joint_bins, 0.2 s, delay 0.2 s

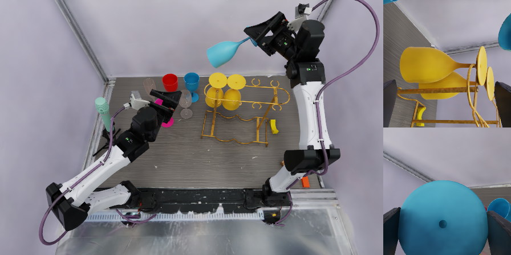R joints 1 95 118 -24 -27 46, 457 -195 515, 88 48 -2, 31 -61 -73, 75. L joints -43 59 55 -5 -29 -72, 307 95 351, 96 -23 -15, 5 -40 92, 87. Camera -162 11 973, 49 2 -87, -1 -100 -3

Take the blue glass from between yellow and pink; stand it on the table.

137 110 105 130 141 146 181 126 127 131 130 127 113 255
